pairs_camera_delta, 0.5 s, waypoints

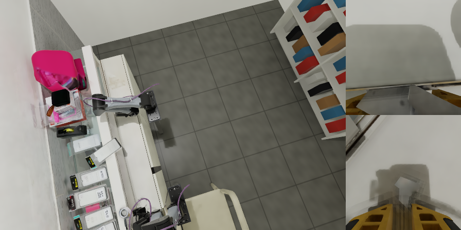R -365 -49 1459, -49 -18 85, 62 -76 20, 14. L -231 608 1146, -69 30 66, -22 -95 21, 44. Camera 1418, 0 -24 -97

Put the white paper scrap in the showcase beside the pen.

R: position x=-4 y=-14 z=+5 rotation rx=+1.1 ry=+1.6 rz=-0.4 grip=-1 | L: position x=+0 y=+5 z=-5 rotation rx=-1.4 ry=+0.0 rz=-1.9 grip=-4
